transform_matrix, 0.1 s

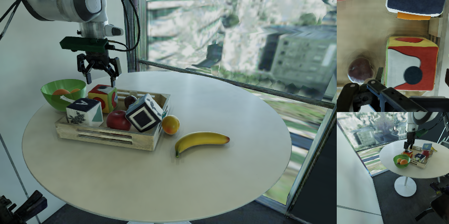R 612 175 100, -1 1 -100, -39 92 1, 88. Camera 166 -416 398, 72 48 -50, 57 -82 3
matrix: -0.920 -0.393 -0.007 0.612 -0.393 0.919 0.009 0.175 0.003 0.011 -1.000 0.100; gripper: 0.088

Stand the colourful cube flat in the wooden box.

matrix: -0.917 -0.400 0.000 0.617 -0.400 0.917 0.003 0.175 -0.001 0.003 -1.000 0.082
